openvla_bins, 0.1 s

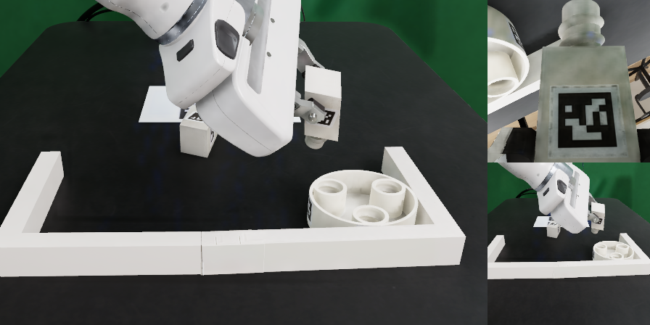R 65 -69 563, 75 46 47, 10 -79 61, 34. Camera 312, 2 -88 -47

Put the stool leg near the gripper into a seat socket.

124 129 120 97 126 109 0
